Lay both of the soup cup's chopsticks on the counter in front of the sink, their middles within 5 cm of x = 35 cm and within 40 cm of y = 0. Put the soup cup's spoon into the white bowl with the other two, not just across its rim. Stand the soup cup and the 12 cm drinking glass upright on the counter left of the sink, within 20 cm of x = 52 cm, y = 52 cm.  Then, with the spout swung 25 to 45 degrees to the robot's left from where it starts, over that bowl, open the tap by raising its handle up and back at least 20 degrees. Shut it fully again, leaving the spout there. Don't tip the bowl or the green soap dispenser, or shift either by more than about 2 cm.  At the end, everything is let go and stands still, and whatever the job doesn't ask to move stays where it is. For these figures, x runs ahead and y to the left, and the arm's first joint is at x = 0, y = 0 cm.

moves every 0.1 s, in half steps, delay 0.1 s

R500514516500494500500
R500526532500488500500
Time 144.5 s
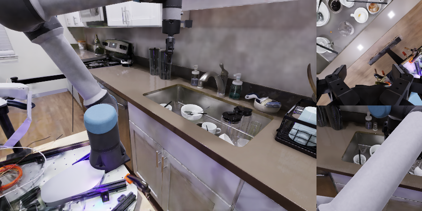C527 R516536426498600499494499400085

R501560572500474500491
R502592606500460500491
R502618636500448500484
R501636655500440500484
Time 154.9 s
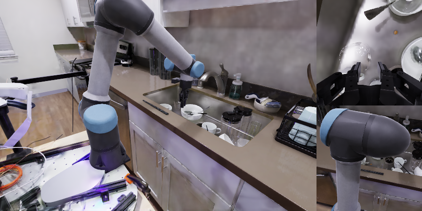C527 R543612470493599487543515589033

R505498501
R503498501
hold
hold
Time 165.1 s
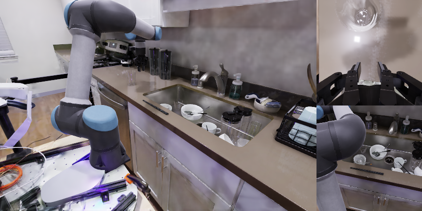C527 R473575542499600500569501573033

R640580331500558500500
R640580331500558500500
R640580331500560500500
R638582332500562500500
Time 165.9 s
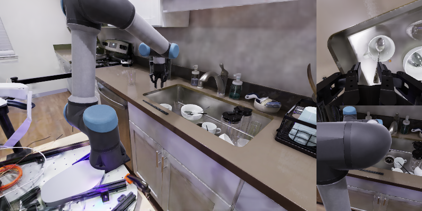C527 R507595502499600500596501529033

R578596405501524497500
R552584434501512497500
R530560461
R517540478
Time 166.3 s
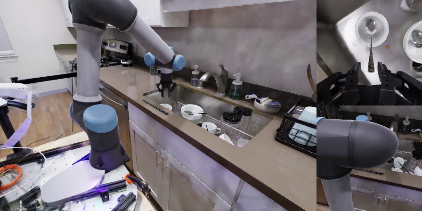C527 R517605490500600500599500516033

R510524489
R506516494
R503510498
R502504499
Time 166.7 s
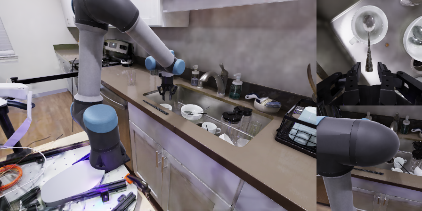C527 R518609487500600500599500516033

hold
hold
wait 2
R499496503
hold
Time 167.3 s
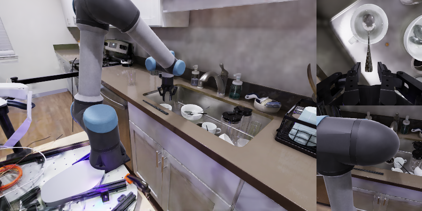C527 R519610487500600500599500516033

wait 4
R500514500
R500530500500502500500
R498562501
R498590501499504503500
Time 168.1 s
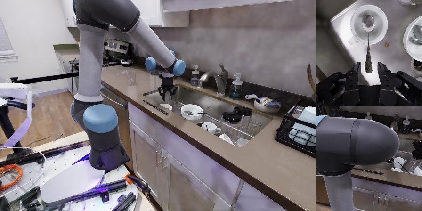C527 R519611488501600500599499515033

R497602499
R497606499
R496590498
R496572498
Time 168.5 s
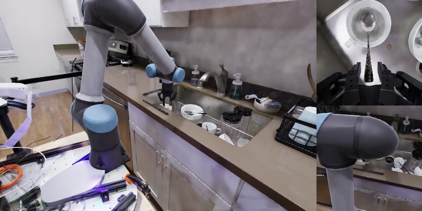C527 R519621488500600500599500514033

R498550497
R498534497
R498520497500500500467
R498512497500500500467
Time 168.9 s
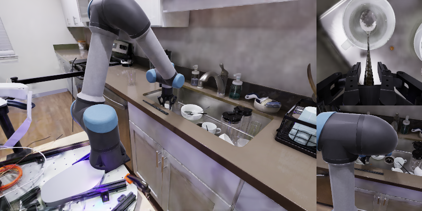C527 R519627488500600500599500514033

R498508497500500500467
R498506497
R498504497500500500481
R499504498500500500485
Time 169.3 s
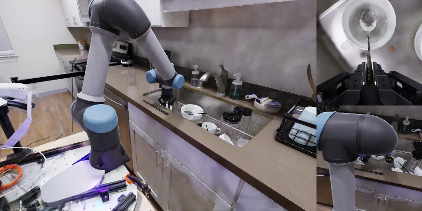C527 R519628488500600500599500514015

R499504498498500501485
R499502498498500501485
hold
hold
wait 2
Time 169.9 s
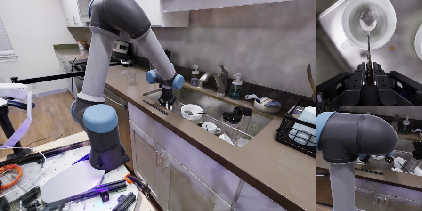C527 R518628488500600500599500514015

R499482498
R499460498
R500408500
R501358502
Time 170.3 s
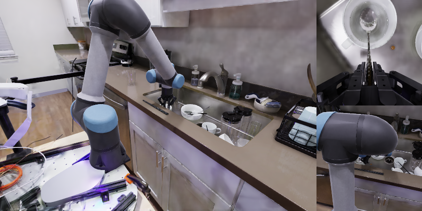C527 R518627487499600499599501514015

R521342504507524496490
R539342507513546495490
R581400510523582491490
R618460514531608489490
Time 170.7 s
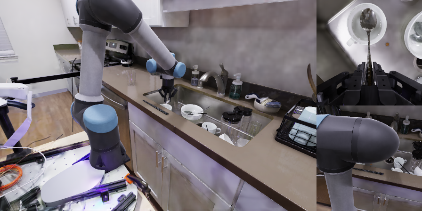C527 R520611488500600501600500506015

R646514516534628487490
R665550519537640485490
R651574515532622488490
R633588512527600491490
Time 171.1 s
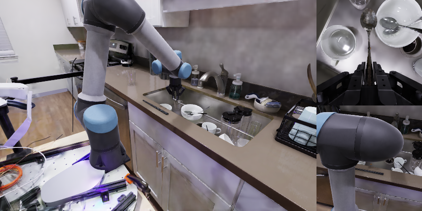C527 R535610490508599511591497458015

R593584508519566493490
R561576506513540495490
R536552502507522496490
R520532502503510498490
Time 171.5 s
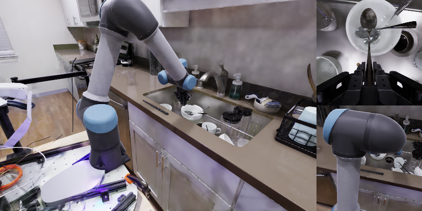C527 R548620491516597516572500430015

R512516500
R506506499
R506502499
R506498499
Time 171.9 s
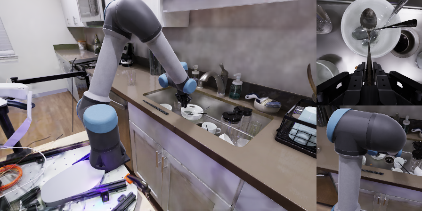C527 R549624491516597516570500428015

R504498500
R504498500
hold
hold
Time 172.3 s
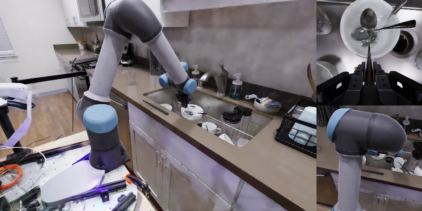C527 R550624491517597516570500428015

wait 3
R500514500
R501528502
R503546501
R504558502
R503556501
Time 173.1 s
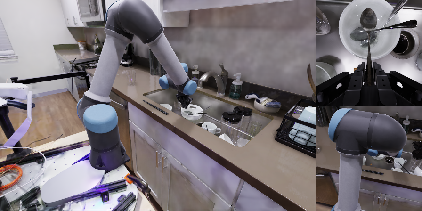C527 R550626491517597516570500428015

R502550499
R500536500
R499524498
R497514499500500500518
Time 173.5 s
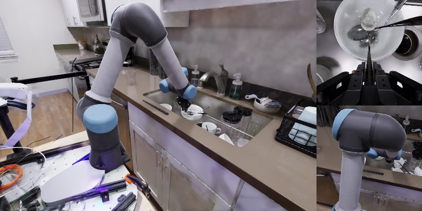C527 R551632491517597516570500428015

R497508499500500500518
R497504499500500500518
R497502499500500500518
R497502499500500500511
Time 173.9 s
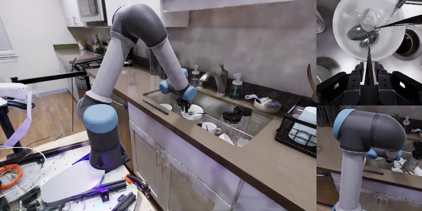C527 R551633491517597517570500428028

hold
hold
hold
hold
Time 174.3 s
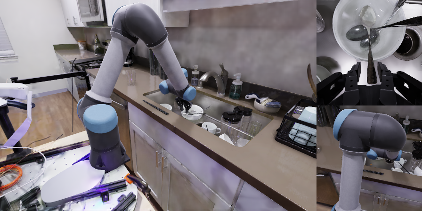C527 R551633491517597517570500428033

R500482500492500507500
R500464500488500514500
R480426505475500529500
R459388510468500540500
R414384523477500539500
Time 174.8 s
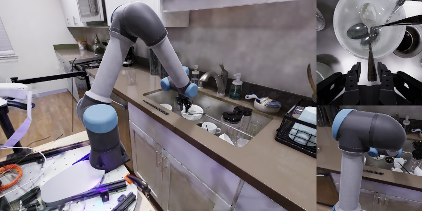C527 R550630491511599511570500428033

R374386535489498532500
R361426540500500523500
R360464543505500516500
R395498534506500510500
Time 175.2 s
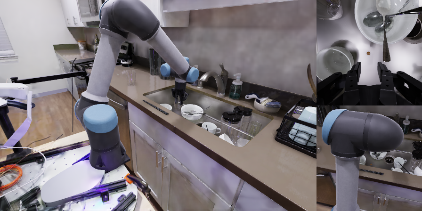C527 R537619495497600504569505428033

R428520524504500507500
R457520514
R479514508
R489508504
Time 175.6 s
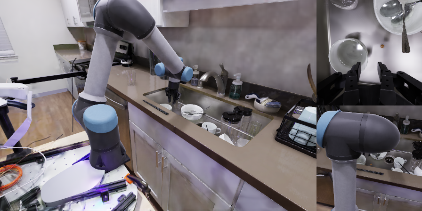C527 R527620498493600506569509428033

R495504503
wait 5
R498514501
R498530501
R495560503
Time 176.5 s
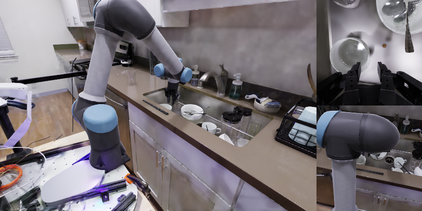C527 R526621499493600507569510428033

R494588506
R492598507
R492600507
R493584504
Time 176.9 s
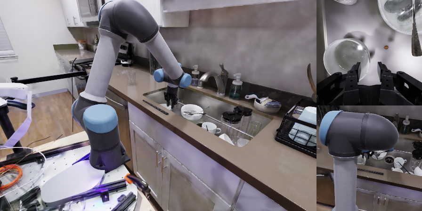C527 R525630499493600507569510428033

R495566503
R497544502
R498528501
R500514500500500500467
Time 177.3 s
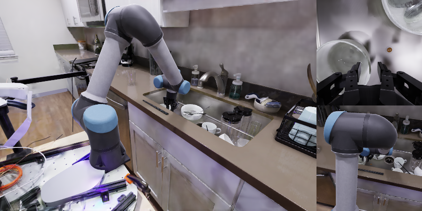C527 R525638500493600507569510428033

R500506500500500500467
R500502500500500500467
R500498500
R500494500500500500481
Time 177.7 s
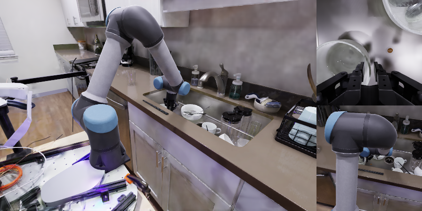C527 R525640500493600507569510428013

R500490500500500500494
R500490500500500500494
R500490500500500500494
R502492499
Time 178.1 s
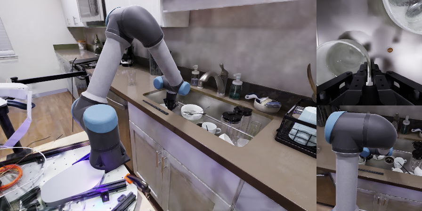C527 R524640500493600506569510428006

R503492501
R503492501
R503494501
R503496501
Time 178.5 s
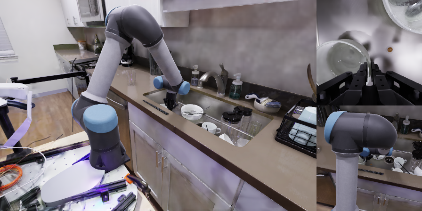C527 R524639500493600506569510428006

hold
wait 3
R500482500
R500464500
R500416500
